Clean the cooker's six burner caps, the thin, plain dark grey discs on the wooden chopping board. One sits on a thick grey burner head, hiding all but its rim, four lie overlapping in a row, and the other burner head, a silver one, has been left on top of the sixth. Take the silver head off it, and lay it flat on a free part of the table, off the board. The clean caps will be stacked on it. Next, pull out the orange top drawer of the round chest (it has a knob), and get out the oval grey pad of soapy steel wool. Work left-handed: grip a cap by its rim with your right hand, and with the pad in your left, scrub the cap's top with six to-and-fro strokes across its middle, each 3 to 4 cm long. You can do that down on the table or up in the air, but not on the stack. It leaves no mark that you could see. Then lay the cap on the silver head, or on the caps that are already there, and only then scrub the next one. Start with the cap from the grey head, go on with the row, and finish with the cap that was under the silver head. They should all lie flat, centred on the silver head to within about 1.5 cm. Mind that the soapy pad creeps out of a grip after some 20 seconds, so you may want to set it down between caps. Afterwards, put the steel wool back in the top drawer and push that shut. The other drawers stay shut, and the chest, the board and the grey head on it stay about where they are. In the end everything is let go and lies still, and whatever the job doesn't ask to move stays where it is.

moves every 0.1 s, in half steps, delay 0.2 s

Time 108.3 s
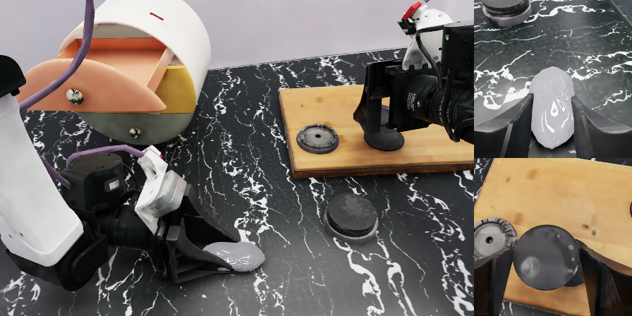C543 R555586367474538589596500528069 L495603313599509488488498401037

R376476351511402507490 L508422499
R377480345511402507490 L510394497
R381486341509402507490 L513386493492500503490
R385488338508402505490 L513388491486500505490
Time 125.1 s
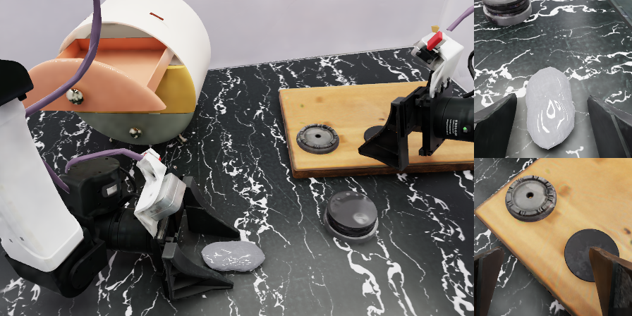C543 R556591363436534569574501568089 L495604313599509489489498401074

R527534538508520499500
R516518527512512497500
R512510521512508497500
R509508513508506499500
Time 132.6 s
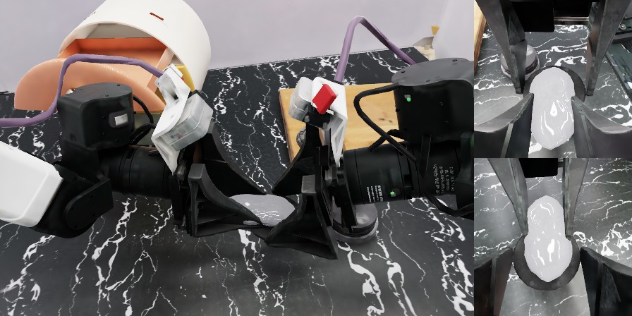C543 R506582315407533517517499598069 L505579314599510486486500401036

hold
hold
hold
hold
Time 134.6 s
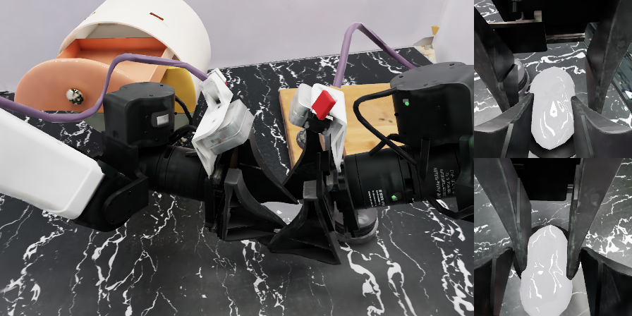C543 R507583314407535515516500599069 L514581311597510477477499403036

L488496503500496500490
L547504490500512500490
R504508498 L565514487498518502490
R502506498 L567518490498518502490
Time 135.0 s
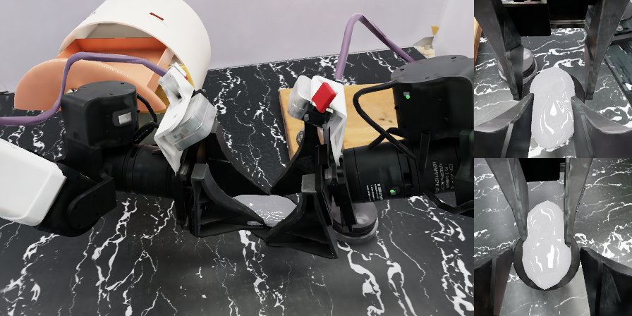C543 R506581315407533515516499599069 L507579313598509484484500401036

L502512502496498504490
L445508513494482503490
L427500514496478504490
L425496512496478504490
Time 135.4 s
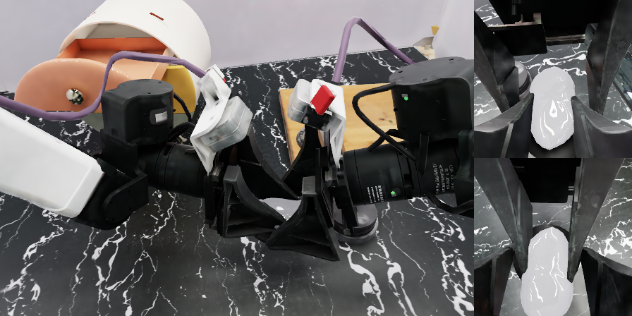C543 R507582315407534515516500599069 L514580312597509477476501403036

R502506498 L488504501496496504490
R504512496 L543512488496512504490
R506516495494502496490 L563522485494518503490
R506512497496502496490 L565524489494518503490
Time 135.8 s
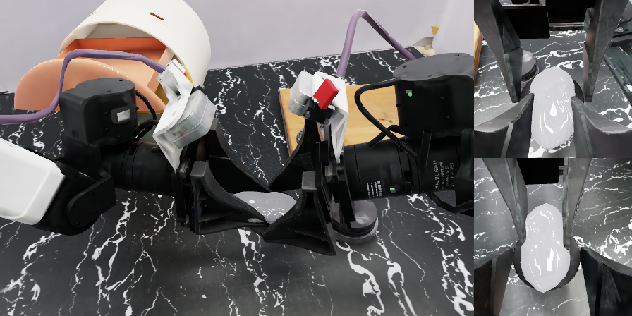C543 R506580315406531516516497599069 L507578313598509484484502401036

R502504500 L500516502494498503490
L445506513494482503490
R498492502 L426494516496478502490
R498494502 L426488516498478502490
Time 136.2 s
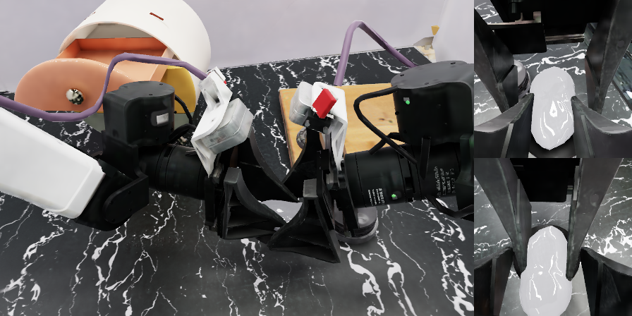C543 R507583315407534516517499599069 L514581312597510476476500403036

R498494502 L490494505498496500490
L547500490500512500490
L565508487500518500490
L567512490500518500490
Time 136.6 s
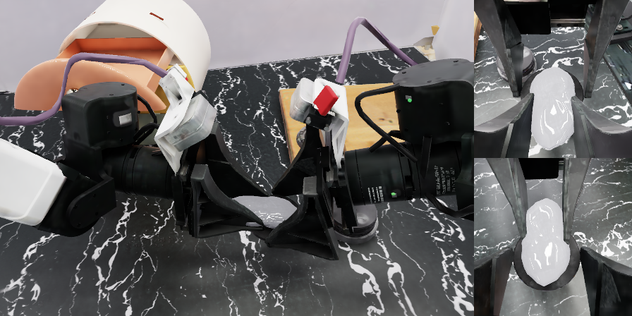C543 R507582315407533516517498599069 L506580313598510484484499401036

R498494502 L504506504498498502490
R496490502 L446500518496482502490
R496488502 L430490520498478500490
R496490504 L428484518500478500490
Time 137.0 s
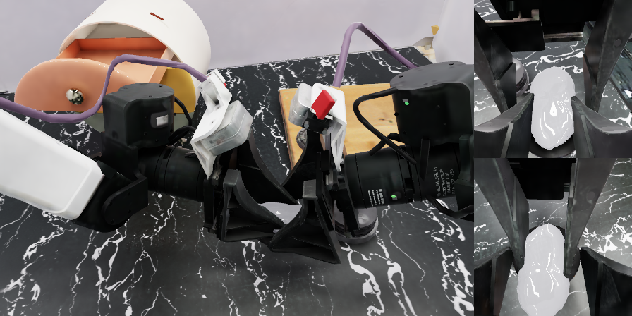C543 R507583314408535516517500598069 L513581311597510476476499403036

R498492504 L491490507502496500490
L547500492500512500490
R502506498 L565510487498518502490
R502504498 L565516489498516502490
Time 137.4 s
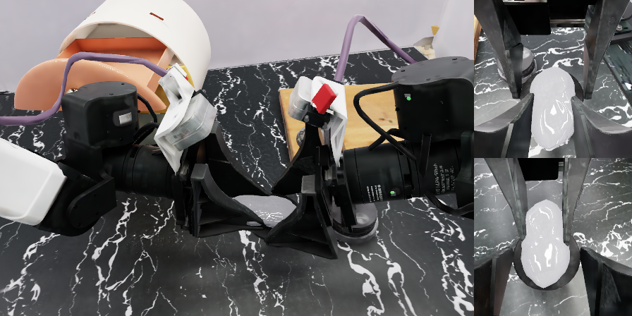C543 R506581315407533517517498599069 L506579313598510483483500401036

L502512502496498502490
L445508513494482503490
L432502516496478504490
L433500514494480503490
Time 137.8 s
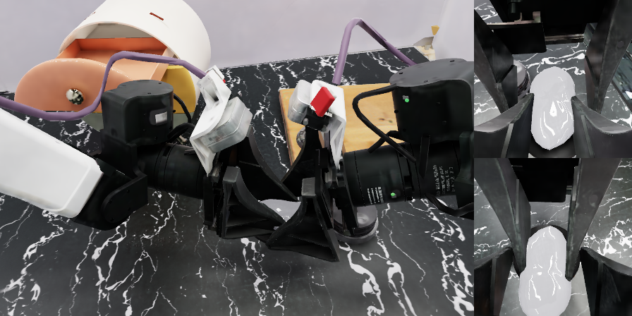C543 R507582315408534516517499599069 L514580312597510476476500403036

L459504511494486503490
R502506496 L478508504494492503490
R502508496 L486510501494494503490
R502508496 L486508501494494503490
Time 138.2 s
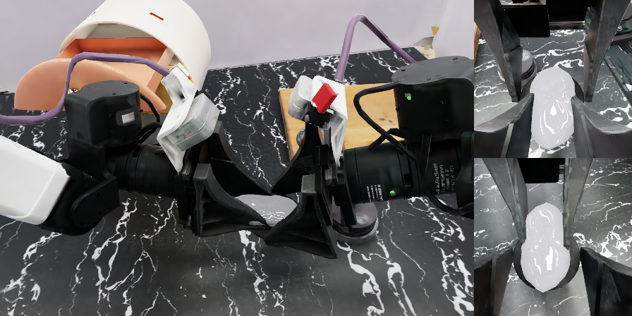C543 R506581315407533517517497599069 L507579313598509483483501401036

R502508496 L486508501494494503490
R502508496 L486508501494494503490
R502508496 L488508501496494504490
R502506498 L492508501496496504490
R502506498 L494508501496496504490
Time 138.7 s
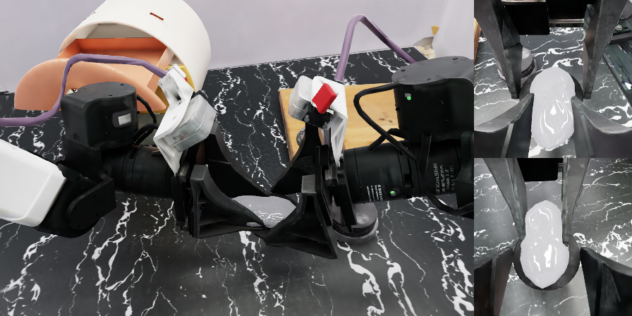C543 R506581315407533517517498599069 L506579313598509484484500401036

R502506498 L496508502496496502490
R502504498 L496506504
R502504498 L496506502
R500510500 L498492504
